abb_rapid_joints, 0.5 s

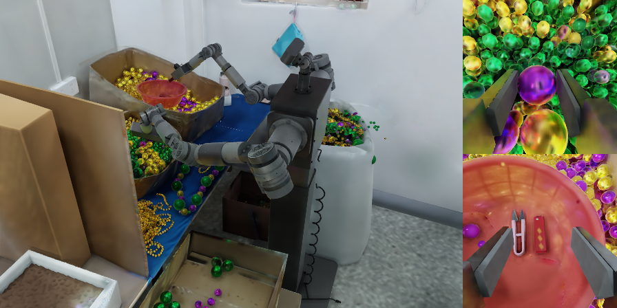R joints 160 -82 -81 -57 -2 78 -5, 812 -445 271, 75 -12 -65, -15 -99 0, 44. L joints -153 -109 140 -32 -51 52 43, 730 -35 133, 33 -56 -76, -94 -26 -21, 28. Camera -299 1453 1258, 31 -76 -56, -93 -38 0
T_ROB_R: MoveAbsJ [160.4,-81.8,-80.9,-56.7,-2.5,77.7,-5.0], vmax, fine, tool0;
T_ROB_R: g_MoveTo 43.7;
T_ROB_L: MoveAbsJ [-152.6,-108.7,140.4,-32.1,-51.2,51.8,43.0], vmax, fine, tool0;
T_ROB_L: g_MoveTo 28.3;

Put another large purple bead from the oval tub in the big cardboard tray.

T_ROB_R: g_MoveTo 43.2;
T_ROB_L: g_MoveTo 22.7;
